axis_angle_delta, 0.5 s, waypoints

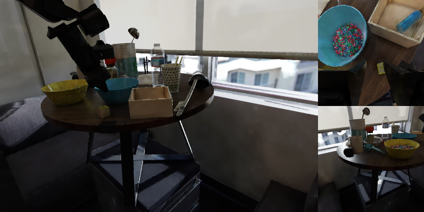R 353 -116 95, 44 0 -90, -40 -90 -20, 33. Camera -6 -608 253, 74 56 -38, 59 -81 -5

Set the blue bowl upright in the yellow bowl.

position: 3.3 0.9 1.4; rotation: 0.65 0.04 -0.76 23.5; gripper: 3.1
